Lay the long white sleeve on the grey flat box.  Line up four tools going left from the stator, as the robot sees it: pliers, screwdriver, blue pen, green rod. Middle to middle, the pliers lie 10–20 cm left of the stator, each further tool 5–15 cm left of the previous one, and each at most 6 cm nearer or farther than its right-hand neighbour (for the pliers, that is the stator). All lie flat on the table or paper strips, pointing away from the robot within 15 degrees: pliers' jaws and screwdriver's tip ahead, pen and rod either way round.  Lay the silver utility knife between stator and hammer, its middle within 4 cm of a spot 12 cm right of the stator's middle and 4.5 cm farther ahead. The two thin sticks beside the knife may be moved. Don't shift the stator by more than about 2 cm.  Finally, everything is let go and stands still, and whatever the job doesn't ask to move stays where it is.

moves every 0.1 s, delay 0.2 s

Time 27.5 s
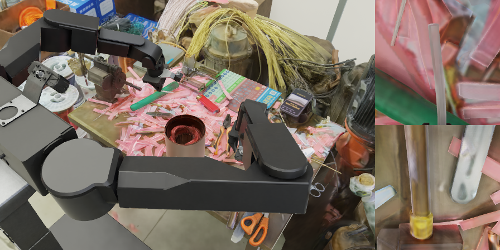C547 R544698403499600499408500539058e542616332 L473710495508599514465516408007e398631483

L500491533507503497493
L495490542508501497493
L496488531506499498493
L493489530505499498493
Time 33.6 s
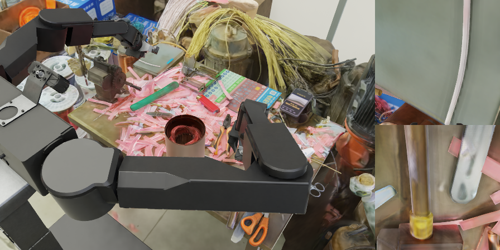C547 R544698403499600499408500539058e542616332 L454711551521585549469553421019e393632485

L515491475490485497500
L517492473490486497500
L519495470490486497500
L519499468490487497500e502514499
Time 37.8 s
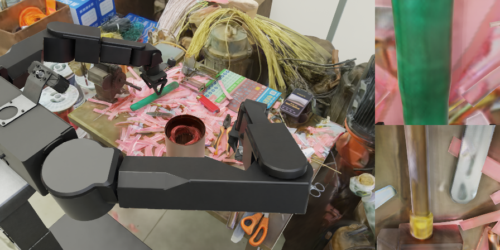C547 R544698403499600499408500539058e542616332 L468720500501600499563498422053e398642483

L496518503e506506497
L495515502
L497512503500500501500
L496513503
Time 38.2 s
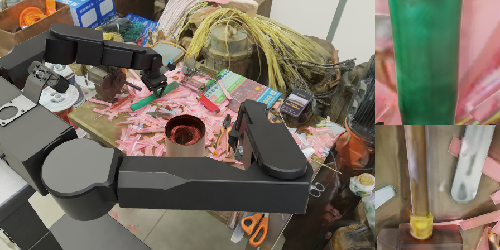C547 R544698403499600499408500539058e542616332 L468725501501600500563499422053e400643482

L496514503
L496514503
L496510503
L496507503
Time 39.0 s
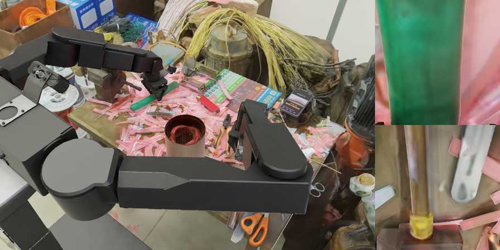C547 R544698403499600499408500539058e542616332 L467728501501600499563499422053e401645481

L499502501
hold
hold
hold
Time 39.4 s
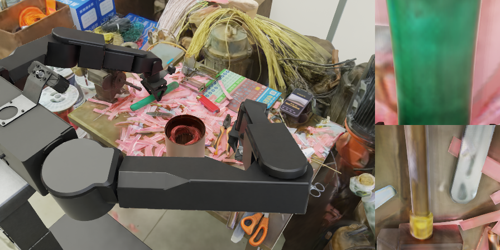C547 R544698403499600499408500539058e542616332 L467729502500600500563500422053e401646481

hold
L500500500500500500460
L500500500500500500460
L500500500500500500462
L500500500500500500466
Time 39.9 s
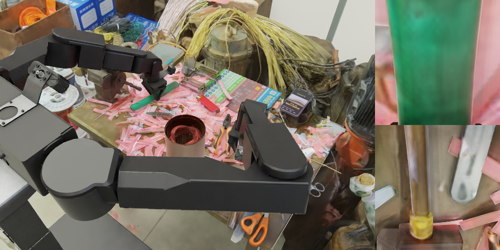C547 R544698403499600499408500539058e542616332 L467730502500600500563500422036e401646481

L500500500500500500466
L500500500500500500466
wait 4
L500487500
L499473499
L491470490501497499490
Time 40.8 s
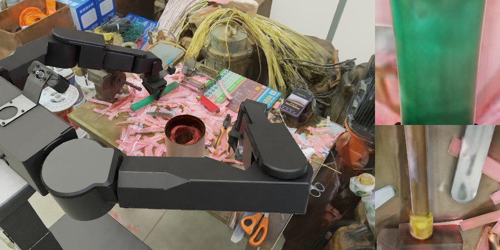C547 R544698403499600499408500539058e542616332 L466729501499600499563500423034e400645482

L483470485502494498490
L478478480500495498490
L479488474498494497490
L482492473498493497490
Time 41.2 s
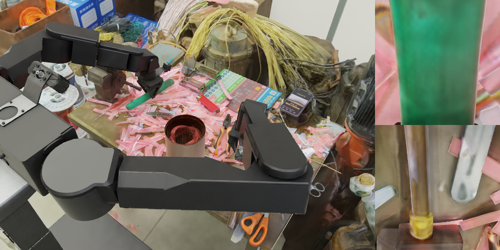C547 R544698403499600499408500539058e542616332 L461723497497600501569503427034e395642483

L482497475498494498490
L484501480498496499490
L491504489498496499490
L496506497499496498490
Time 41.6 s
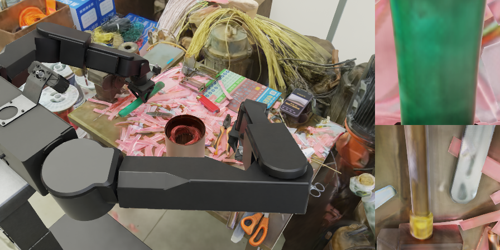C547 R544698403499600499408500539058e542616332 L455722488498600501576502435034e388643485

L498506501499496498490
L497506501499496499490
L498504502499496499490
L500503503499496499490
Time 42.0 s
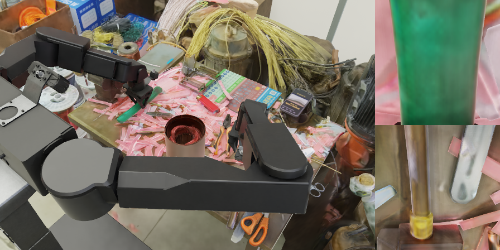C547 R544698403499600499408500539058e542616332 L453727485499600501578501437034e386647484

L499503503500496499490
L500503502500496500490
L502502500499497499490
L503499500e498505499
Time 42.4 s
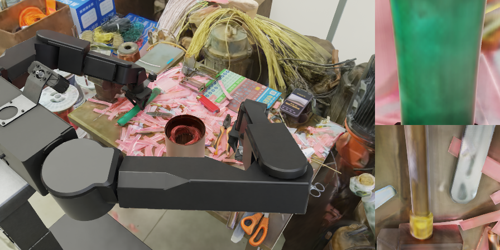C547 R544698403499600499408500539058e542616332 L452729486499600501580501440034e386649484

hold
hold
hold
hold
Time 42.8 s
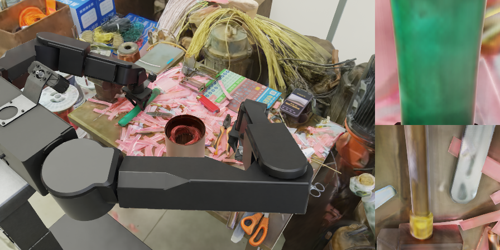C547 R544698403499600499408500539058e542616332 L453730486500600501582500442034e386651484

L500499500499500500514
L500499500499500500514
L500499501500500500513
hold
hold
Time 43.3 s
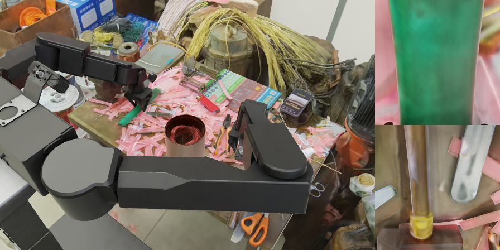C547 R544698403499600499408500539058e542616332 L453729486500600500581500442047e386651484

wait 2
L499486501
L499473501
L507460500501507499500
L510457499501512499500
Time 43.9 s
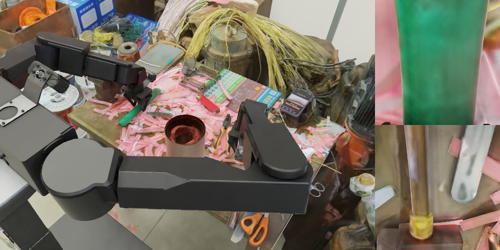C547 R544698403499600499408500539058e542616332 L453728485499600499582500443047e386649484

L511472497502516499500
L512485494501518499500
L512495493501519501500
L515496493502519501500
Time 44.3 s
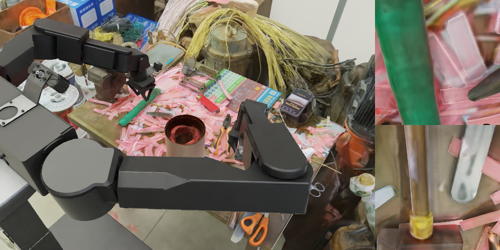C547 R544698403499600499408500539058e542616332 L458714484501600498568498427047e388639485

L520494494502518500500
L519494495502518500500
L517496497502518500500
L516496497501518500500
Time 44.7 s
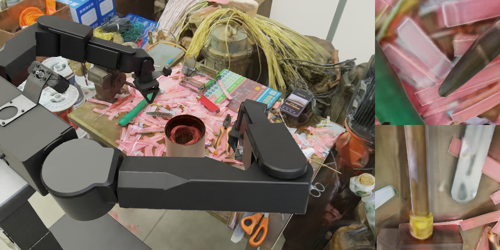C547 R544698403499600499408500539058e542616332 L463713480500600498548498412047e391637485

L517496497502517500500e519486495
L518495498502517500500e520485495
L511495499502510501500
L510497499501508500496
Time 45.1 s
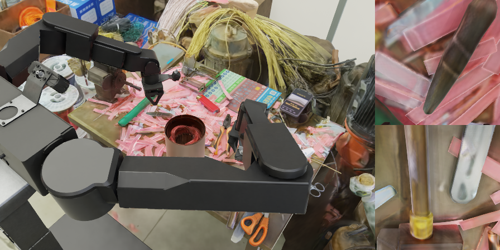C547 R544698403499600499408500539058e542616332 L470712478501600499518499402047e397634483

L508499498501512501500
L511497498502511500500
L509496500502506500500
L507497501501505500500e511488496
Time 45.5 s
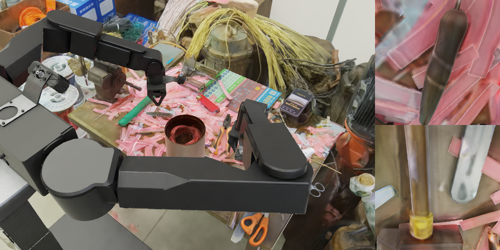C547 R544698403499600499408500539058e542616332 L473711476500600498507498400043e401632482

L507497500501507500500e512487495
L508495499502507501500
L510497498501508500500
L507499498501507500500
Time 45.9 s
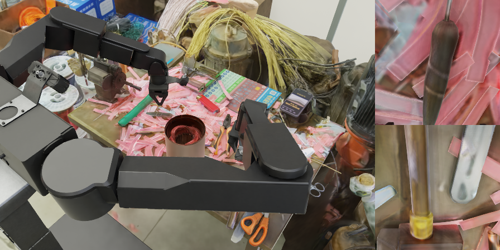C547 R544698403499600499408500539058e542616332 L476710476500600498497498400043e404629481

L505499502502503500500
L502498502
L502498502
L502498501
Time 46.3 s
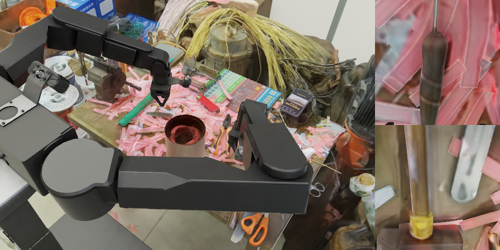C547 R544698403499600499408500539058e542616332 L478710475500600498491498400043e406628480

L502498501
L502498501
L502498501
hold
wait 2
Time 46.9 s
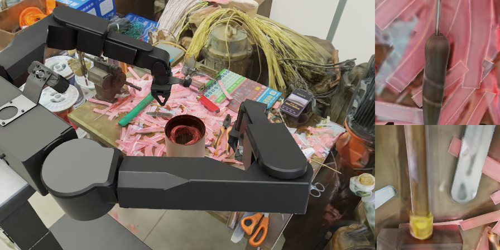C547 R544698403499600499408500539058e542616332 L478710475500600499490499401043e407628480

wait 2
L500510500500502500500
L501520500500503500500
L500530499499503501500
L497535497499503502500
L496531497
L497519498
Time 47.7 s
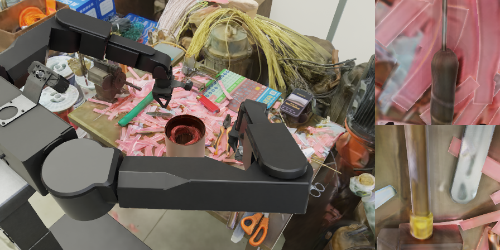C547 R544698403499600499408500539058e542616332 L479716476501600501485501401043e409631479

L498516498499500500500
L498517498
L496518496
L496516496
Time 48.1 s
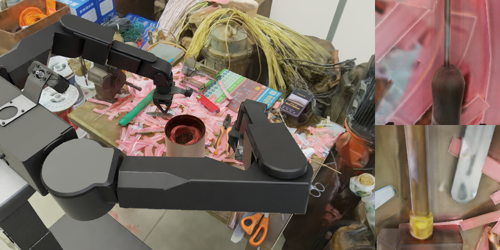C547 R544698403499600499408500539058e542616332 L480723476502600501484501401043e411635478

L498513497
L498513497
L497514497
L496514496
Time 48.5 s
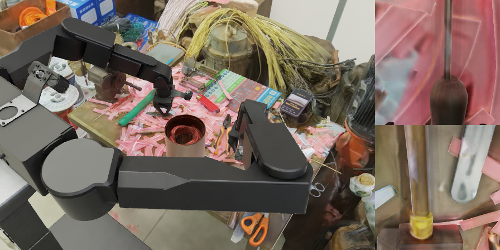C547 R544698403499600499408500539058e542616332 L480726476501600501484501401043e412637478

L496511497
L497508496
L498506497
L498506496
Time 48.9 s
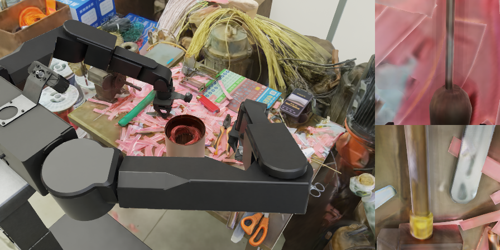C547 R544698403499600499408500539058e542616332 L479728476501600501484501401043e412639478

L498506496
L497506496
L498505497
L499502498
hold
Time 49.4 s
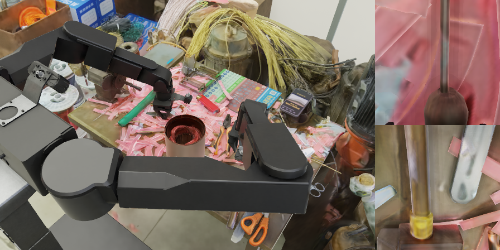C547 R544698403499600499408500539058e542616332 L479729475501600500484500401043e412639477

hold
L500500500500501500460
L500500499500501500460
L500500500500500500473
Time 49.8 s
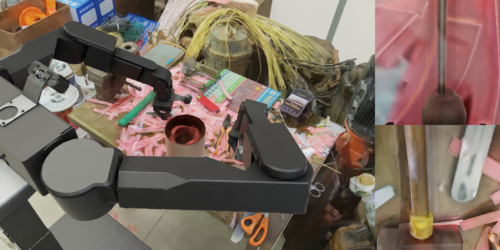C547 R544698403499600499408500539058e542616332 L479730475500600500484500401035e412639477

L500500500500500500482
L500500500499500500482
L500500500499500500482
hold
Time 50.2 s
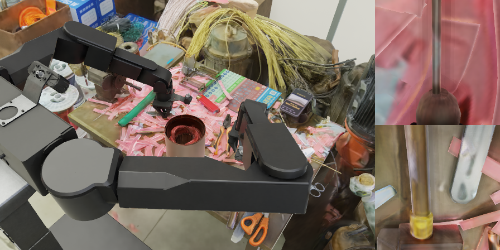C547 R544698403499600499408500539058e542616332 L479730475500600500483500401019e412639477

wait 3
L500487500
L499475500
L495470491500493499490
L492468486501485498490
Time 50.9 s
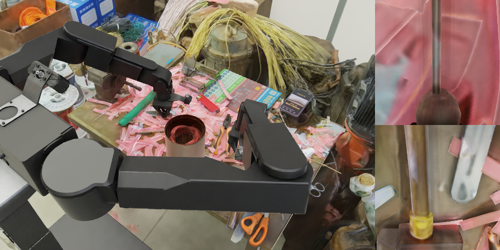C547 R544698403499600499408500539058e542616332 L478728474498600500484499401019e411638478

L485480477499485499490
L484490471498487499490
L484494471498486499490
L483496472497485499490
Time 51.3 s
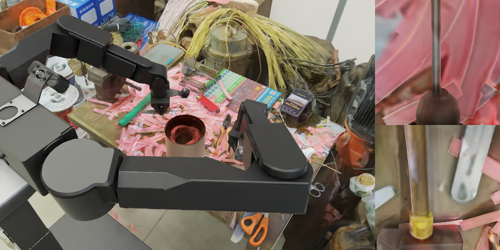C547 R544698403499600499408500539058e542616332 L475721470499600502507502400019e408636480

L482498471497486499490e487514504
L483497472498485499490
L484496472498485499490
L484495473498486499490
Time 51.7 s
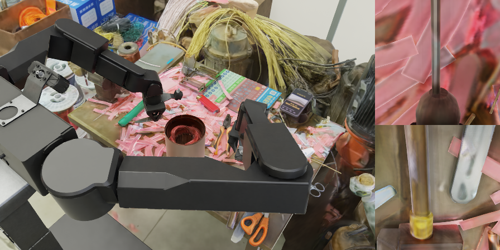C547 R544698403499600499408500539058e542616332 L469721460499600502536502407019e405640480

L485496472497486499490
L485497471497485499490
L487501473498485499490
L490504474498487498490
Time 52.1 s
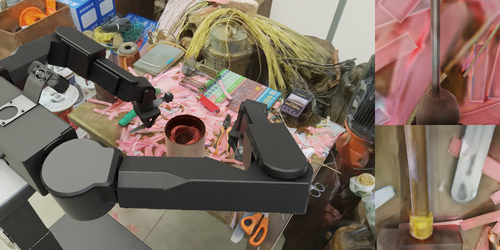C547 R544698403499600499408500539058e542616332 L462721452498600502559503419019e403647480

L496502479497494498490
L499504485497499499490
L502504495499498499490
L502507496499497499490
